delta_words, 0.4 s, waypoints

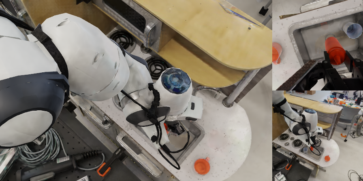R 102 923 283, 2 100 -1, -57 2 82, 31. Camera 1062, 0 91 40, 100 0 0

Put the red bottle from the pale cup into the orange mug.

R right 118 down 2 near 115 tipaway 1 cw 18 tipleft 1 close 31
